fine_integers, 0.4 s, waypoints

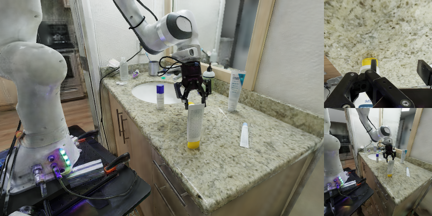R 427 -274 100, -22 -39 -89, 85 -53 2, 65. Camera -92 -594 388, 65 62 -44, 69 -72 0
42681,-27355,9964,24864,13771,-5715,6533

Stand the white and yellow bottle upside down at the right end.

48680,-24420,10723,28005,15461,2363,6607
